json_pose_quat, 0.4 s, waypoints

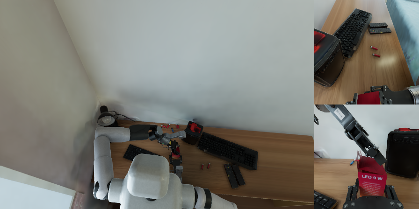R 316 -146 64, 99 13 -3, 13 -99 -4, 52. L 333 -159 135, -10 -65 -75, -99 -2 15, 55. Camera -89 -8 1362, 54 2 -84, 9 -100 3
{"right": {"position": [0.316, -0.146, 0.064], "rotation": [0.058, -0.717, -0.031, -0.693], "gripper": 0.052}, "left": {"position": [0.333, -0.159, 0.135], "rotation": [0.292, 0.686, -0.636, 0.200], "gripper": 0.055}}

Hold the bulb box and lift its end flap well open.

{"right": {"rotation": [0.058, -0.717, -0.031, -0.694], "gripper": 0.049}, "left": {"position": [0.330, -0.155, 0.118], "rotation": [0.291, 0.687, -0.636, 0.198], "gripper": 0.061}}
